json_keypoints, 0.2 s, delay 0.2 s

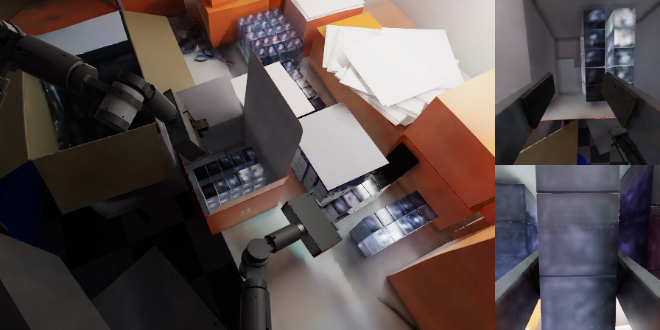R 674 -191 82, 90 -22 -37, 24 97 0, 43. L 493 181 219, 30 -12 -95, -38 -93 0, 53. Camera 266 -227 958, 33 33 -89, 71 -70 0
{"right": {"points": [565.6, -163.8, 126.7, 666.1, -221.2, 82.0, 681.4, -160.0, 82.2]}, "left": {"points": [457.3, 195.9, 332.7, 479.5, 147.7, 219.0, 507.3, 215.3, 219.3]}}

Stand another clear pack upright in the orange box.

{"right": {"points": [562.4, -164.7, 138.7, 668.1, -201.0, 94.1, 672.9, -181.5, 94.1]}, "left": {"points": [394.2, 162.8, 399.9, 394.3, 106.8, 286.6, 450.5, 162.5, 286.7]}}
